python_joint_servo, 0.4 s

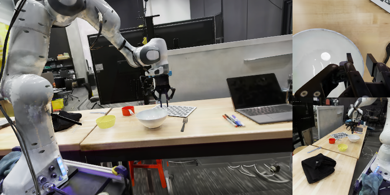R joints -18 18 -17 -116 5 133 128, 487 -337 105, -2 0 -100, 25 -97 0, 30. Camera -378 -590 367, 90 37 -23, 35 -93 -12
arm.servo_j([-0.315, 0.311, -0.294, -2.028, 0.081, 2.321, 2.227])
arm.gripper.move(0.030)

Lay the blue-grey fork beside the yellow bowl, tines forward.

arm.servo_j([-0.253, 0.216, -0.243, -2.140, 0.047, 2.358, 2.172])
